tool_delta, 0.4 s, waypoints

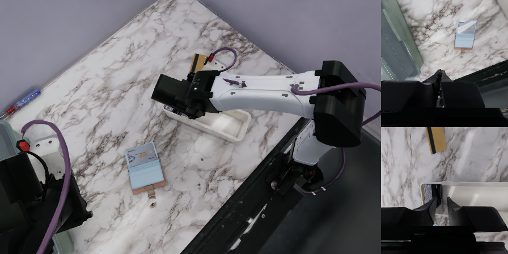R -3 669 308, 3 78 62, 87 28 -40, 28. L -227 508 4, -14 91 39, 95 1 32, 0. Camera 752, 0 95 31, 100 0 0

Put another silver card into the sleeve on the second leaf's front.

R490507507501499500501 L500500500500500500501
